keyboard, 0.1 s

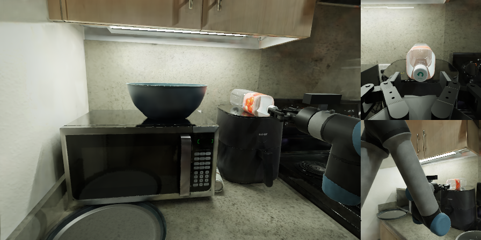R 346 100 642, -17 -5 98, 98 0 17, 65. Camera 427, 1 21 98, 100 -3 0

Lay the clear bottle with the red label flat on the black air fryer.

> d1 r4 s7 x1
